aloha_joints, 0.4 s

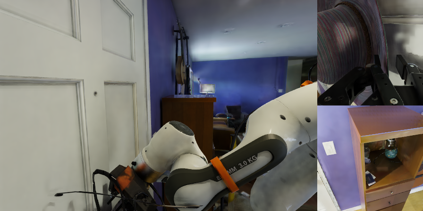R joints -14 -35 53 -150 31 162 98, -286 452 -277, -15 62 -77, -10 77 64, 30. Camera -625 97 100, 87 48 -13, 48 -88 -3
[-0.253, -0.616, 0.925, -2.619, 0.539, 2.827, 1.704, 0.34]

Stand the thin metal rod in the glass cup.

[-0.241, -0.629, 0.916, -2.624, 0.542, 2.816, 1.701, 0.35]
